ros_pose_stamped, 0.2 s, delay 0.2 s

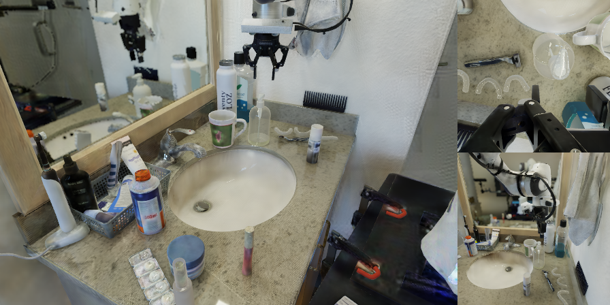R 608 -217 233, 2 -1 -100, 90 44 1, 54. Camera 97 570 502, 55 -66 -51, -77 -64 -1
pose: {position: {x: 0.6076, y: -0.2167, z: 0.2335}, orientation: {x: 0.528, y: 0.849, z: -0.001, w: 0.010}}
gripper: {position: 0.0543}

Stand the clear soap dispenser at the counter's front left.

pose: {position: {x: 0.6110, y: -0.2075, z: 0.2335}, orientation: {x: 0.525, y: 0.851, z: -0.002, w: 0.000}}
gripper: {position: 0.0542}
